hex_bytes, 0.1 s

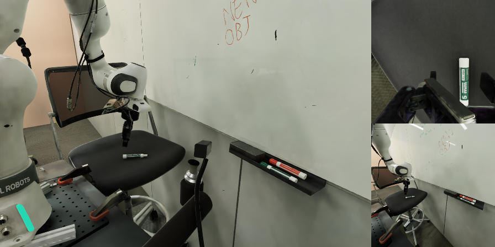R -269 421 900, -23 97 -4, -13 1 99, 62. Camera 395, 0 35 94, 100 0 0

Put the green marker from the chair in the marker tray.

80D81182E80B7FA7E94D6
